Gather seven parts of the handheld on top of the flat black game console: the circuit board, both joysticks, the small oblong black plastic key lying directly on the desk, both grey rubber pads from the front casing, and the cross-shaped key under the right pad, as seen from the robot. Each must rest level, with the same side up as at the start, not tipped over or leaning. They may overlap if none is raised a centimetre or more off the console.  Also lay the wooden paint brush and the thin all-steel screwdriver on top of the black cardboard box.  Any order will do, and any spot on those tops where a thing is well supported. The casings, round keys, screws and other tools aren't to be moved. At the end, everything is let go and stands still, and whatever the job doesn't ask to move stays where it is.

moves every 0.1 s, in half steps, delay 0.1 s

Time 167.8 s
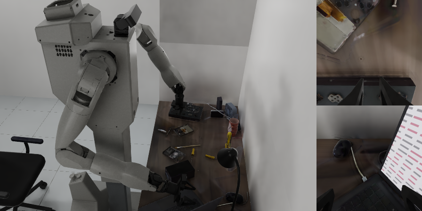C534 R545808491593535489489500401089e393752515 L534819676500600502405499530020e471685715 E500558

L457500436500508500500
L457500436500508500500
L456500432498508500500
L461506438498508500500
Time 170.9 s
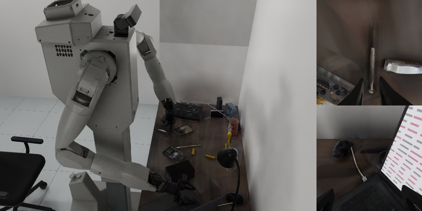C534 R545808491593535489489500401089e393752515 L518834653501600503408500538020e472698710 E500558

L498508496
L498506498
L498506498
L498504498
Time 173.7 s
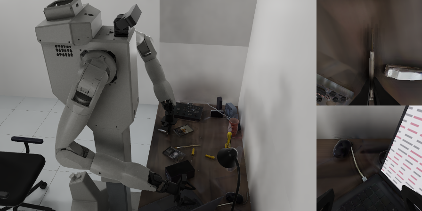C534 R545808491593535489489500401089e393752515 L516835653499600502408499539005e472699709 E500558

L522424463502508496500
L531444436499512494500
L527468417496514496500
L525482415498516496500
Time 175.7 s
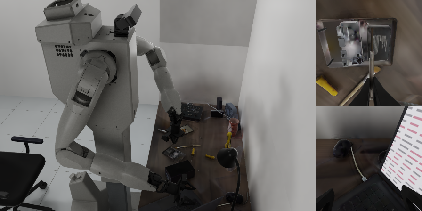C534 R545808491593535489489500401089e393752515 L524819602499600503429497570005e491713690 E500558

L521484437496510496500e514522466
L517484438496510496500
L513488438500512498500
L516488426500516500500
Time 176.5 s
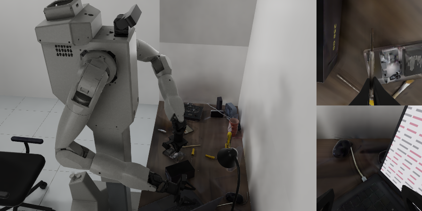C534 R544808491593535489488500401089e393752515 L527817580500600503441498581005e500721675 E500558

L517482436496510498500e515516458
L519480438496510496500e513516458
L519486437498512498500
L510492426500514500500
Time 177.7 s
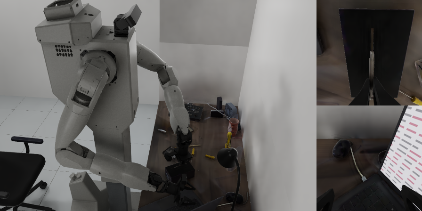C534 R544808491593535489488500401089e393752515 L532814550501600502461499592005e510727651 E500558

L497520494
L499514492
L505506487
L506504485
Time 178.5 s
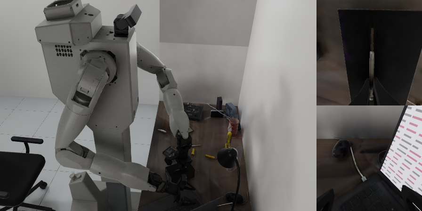C534 R544808491593535489488500401089e393752515 L532820549501600502461498592005e508730648 E500558

L508494495e494504501
L504496496
L504496498
L506494497
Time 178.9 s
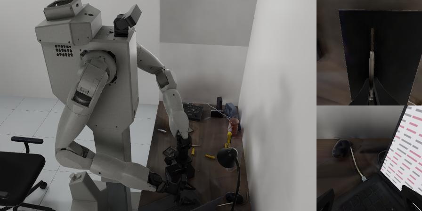C534 R544808491593535489488500401089e393752515 L532820549501600502461499592005e507731648 E500558

L504496498
L504496498
L502496498
hold
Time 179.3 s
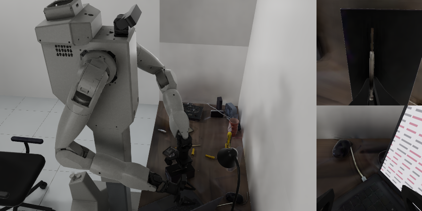C534 R544808491593535489488500401089e393752515 L532820549501600502461499592005e507731647 E500558

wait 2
L500500500
L500502500
L500504502
L500504500
L498504500
L498506500
L498506498
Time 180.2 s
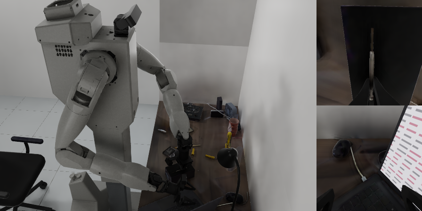C534 R544808491593535489488500401089e393752515 L533820549501600502461499592005e507731647 E500558

L498506500
L498506498
L498506498
L498508498
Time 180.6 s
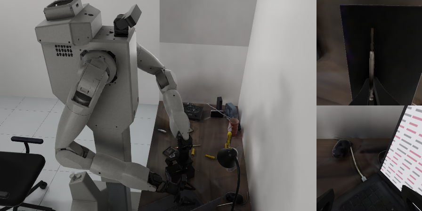C534 R544808491593535489488500401089e393752515 L533821549501600502461499592005e507731647 E500558

L500500500
L500500500
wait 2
L500500500500500500523
L500500500500500500523
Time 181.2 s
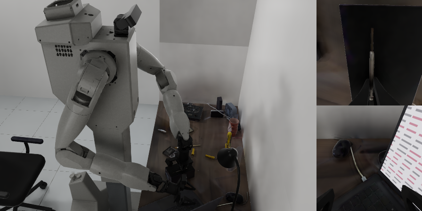C534 R544808491593535489488500401089e393752515 L533821548501600502461499592009e507731647 E500558

L498502502500500500516
L496504502
L496502502
L496502502
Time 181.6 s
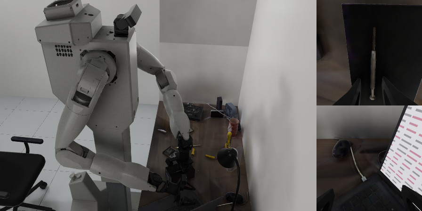C534 R544808491593535489488500401089e393752515 L533821548502600501461499592027e507731647 E500558

L496500502
L496500502
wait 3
L503474510
L510450515
L516448538500504500500
L529460559498506496500
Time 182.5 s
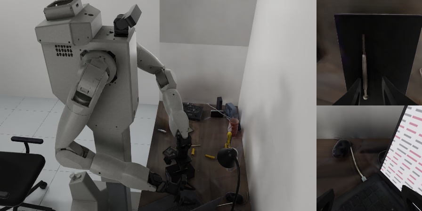C534 R544808491593535489488500401089e393752515 L531818550499600502462498592027e507730649 E500558

L531472559500506496500
L527486563500506498500
L523494566498508498500
L522494568498508498500
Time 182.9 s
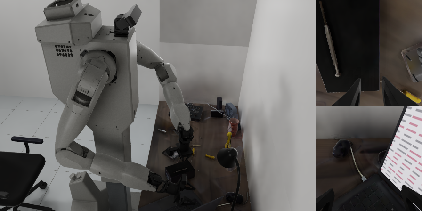C534 R544808491593535489488500401089e393752515 L534816563500600503466497594027e507725660 E500558

L525496576500508498500
L529496575500508496500
L528496571498508496500
L526494570498508498500
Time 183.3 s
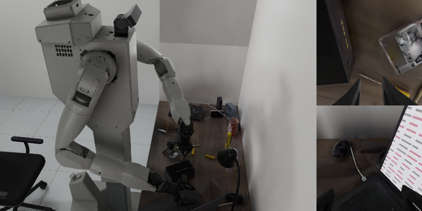C534 R544808491593535489488500401089e393752515 L537818577500600502472498596027e504721670 E500558

L524494572500506498500
L526494572500506496500
L526496572498508496500
L524496572498508498500
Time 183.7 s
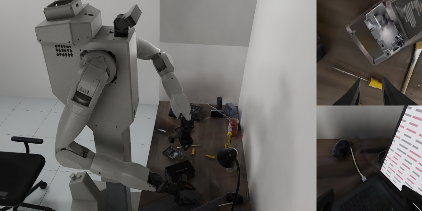C534 R544808491593535489488500401089e393752515 L539820591500600502477498597027e501716679 E500558

L524494574500508498500
L525498566500508496500
L524504556500506496500e479488527
L521504544500504498500e480496518
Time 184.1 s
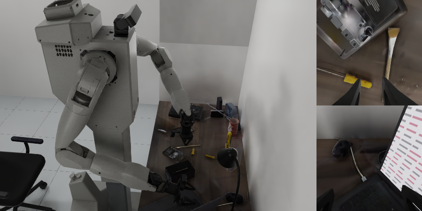C534 R544808491593535489488500401089e393752515 L542821605501600502484498599027e498711686 E500558

L514504533498504500500
L502502518
L505504506
L508506499
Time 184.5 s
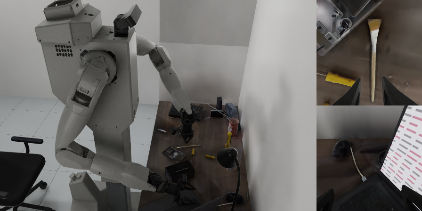C534 R544808491593535489488500401089e393752515 L543823612500600502486498599027e496711689 E500558

L508508497
L508508495
L507506491
L507506493
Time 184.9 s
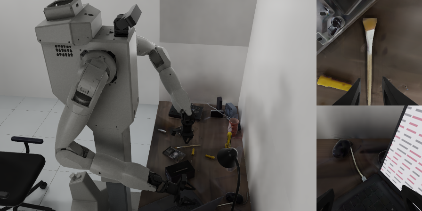C534 R544808491593535489488500401089e393752515 L543826613500600503485497599027e495712689 E500558

L508506495e492510497
L508502495e492508497
L503498494
L503494492
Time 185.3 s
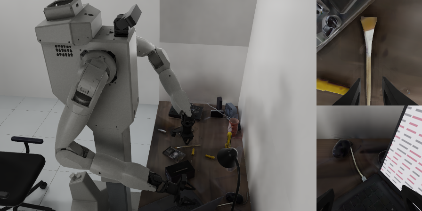C534 R544808491593535489488500401089e393752515 L543829614501600503485498599027e494714688 E500558

L509490491
L509490491
L507490493
L505494493
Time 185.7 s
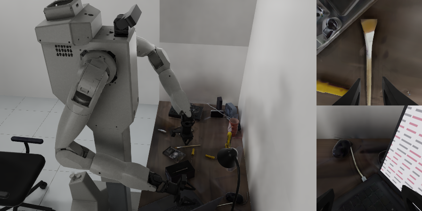C534 R544808491593535489488500401089e393752515 L543829614501600502485498599027e494714688 E500558

L504496496
L502496498
hold
hold
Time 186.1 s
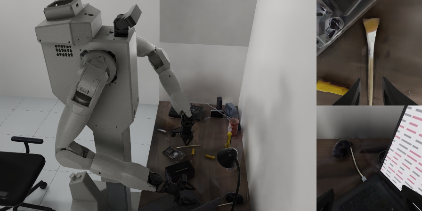C534 R544808491593535489488500401089e393752515 L543829613501600502486498599027e494714688 E500558

hold
L500504500
L500510500
L498510500
L500512502500500498500
L498514500
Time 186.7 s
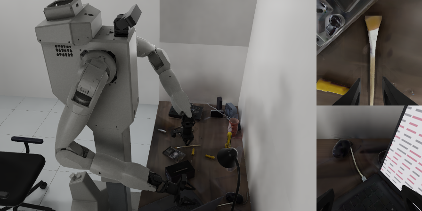C534 R544808491593535489488500401089e393752515 L544830612501600501486499599027e494714687 E500558

L496514504
L494514503
L498514500
L500514500
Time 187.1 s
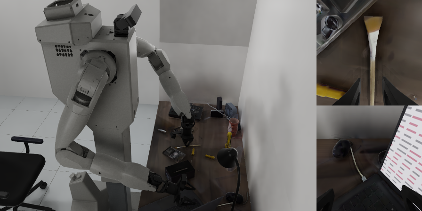C534 R544808491593535489488500401089e393752515 L544832613502600501486499599027e494715686 E500558

L498514500
L498514500
L498512502
L496510502
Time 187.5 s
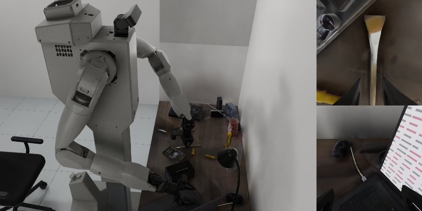C534 R544808491593535489488500401089e393752515 L544835612502600501486499599027e494716685 E500558

L496508500
L498508502
L498508500
L498508502
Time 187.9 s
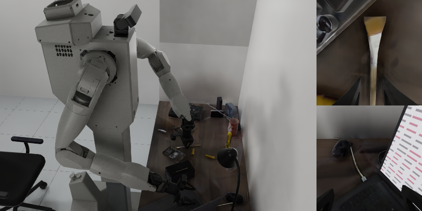C534 R544808491593535489488500401089e393752515 L544836612502600501486499599027e494717684 E500558

L496508502
L496510502
L500500500
hold
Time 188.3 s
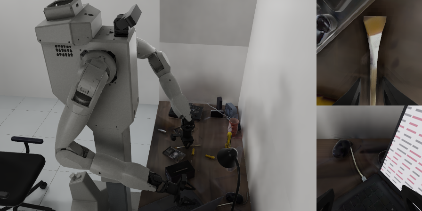C534 R544808491593535489488500401089e393752515 L544836612502600501486499599027e494717684 E500558

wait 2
L500502500500500500495
L500500500500500500495
L500500502500500500495
L498500504500500500495
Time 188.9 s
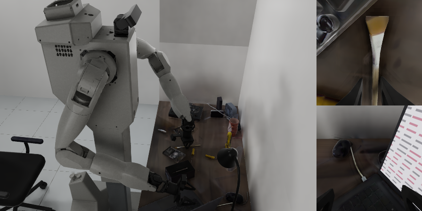C534 R544808491593535489488500401089e393752515 L544836612502600501486500599023e495717684 E500558

L498500504500500500495
L499500506502500500495
L499500506502500500495
L499500506502500500495
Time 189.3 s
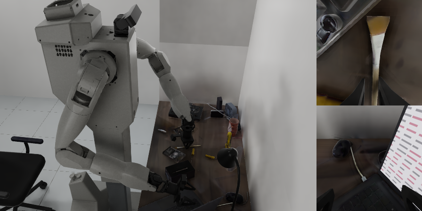C534 R544808491593535489488500401089e393752515 L545836611502600499486501599016e495717684 E500558

L498500504502500500495
L498500504502500500495
L499500506502500500495
L497500508502500502495
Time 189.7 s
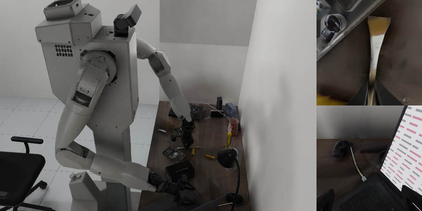C534 R544808491593535489488500401089e393752515 L545836610502600499486501599008e495718683 E500558

L497500508502500502495
L497500508502500502495
L499500508502500500495
L499500508502500500507
L499500508
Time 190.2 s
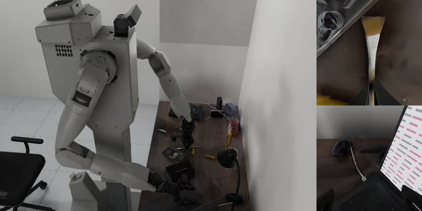C534 R544808491593535489488500401089e393752515 L545836610502600499486501599007e495718683 E500558

L497500508
L499500508
L499500508
L499500508
L497500508
L499500508
L497500508
L503472506
L507444505
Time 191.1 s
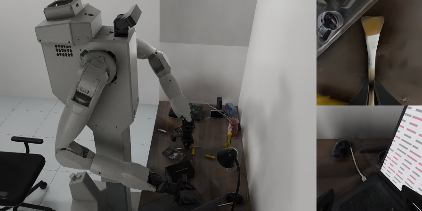C534 R544808491593535489488500401089e393752515 L544836611502600501486500599007e495717684 E500558

L503424470496496500500
L498414430494494499500
L494434406492492497500
L480458396490494497500
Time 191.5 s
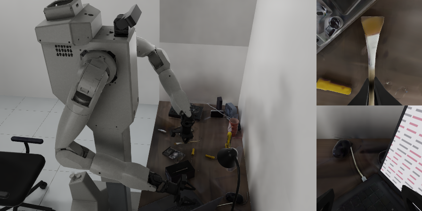C534 R544808491593535489488500401089e393752515 L542826610501600505482495598007e495715687 E500558

L477472400492494499500
L480482428494496501500
L481480424492496501500
L483474417494494499500
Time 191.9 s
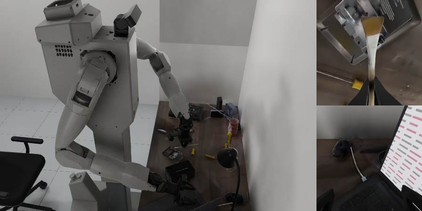C534 R544808491593535489488500401089e393752515 L538822597501600504478496597007e497718681 E500558

L479472406494492499500
L483476419492496499500e521510468
L483476419490496501500e521508468
L483474419494494499500
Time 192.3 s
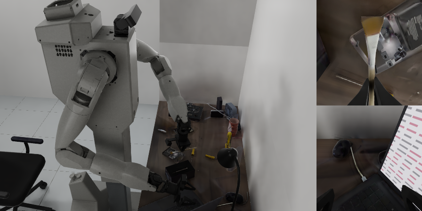C534 R544808491593535489488500401089e393752515 L533820585500600504473496596007e499722675 E500558

L492468408494492497500
L491472419492498497500
L485472419492496499500
L483472419494492499500
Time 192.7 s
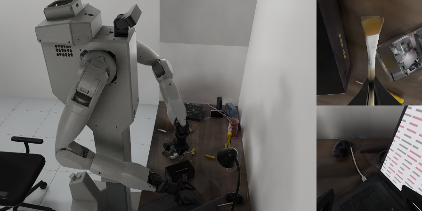C534 R544808491593535489488500401089e393752515 L531818574501600505468496595007e501725668 E500558

L482472411494492499500
L483476423492498501500
L482484430492498501500e514508460
L487492439494494499500
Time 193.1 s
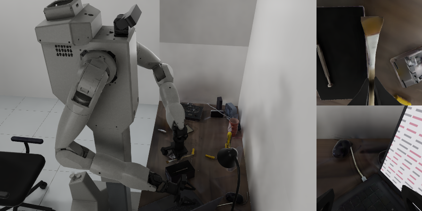C534 R544808491593535489488500401089e393752515 L527815562500600504464496593007e502728661 E500558

L488496443496494498500
L490490443494496499500
L495486454492500499500
L499498474494500499500
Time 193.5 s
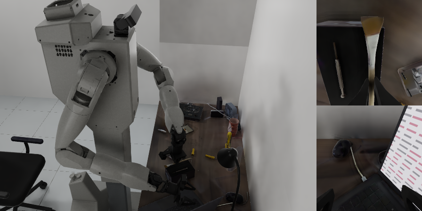C534 R544808491593535489488500401089e393752515 L524816556500600504460496592007e503731656 E500558

L502506484
L502508486
L500504484
L500504482494502499500
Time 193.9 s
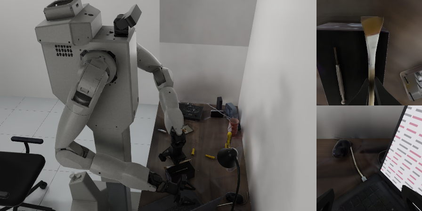C534 R544808491593535489488500401089e393752515 L524819556500600505460496591007e503732654 E500558

L502500480494502499500
L502498480494502499500
L504498477494502499500
L504496479494502499500
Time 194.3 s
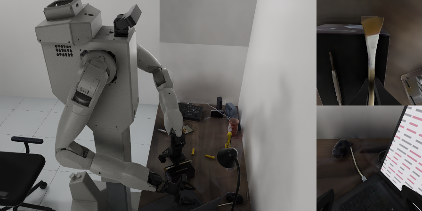C534 R544808491593535489488500401089e393752515 L523821556500600505460496591007e502732654 E500558

L504494479494500499500
L504492479492500499514
L504492479492500499511
L502492482494502499507
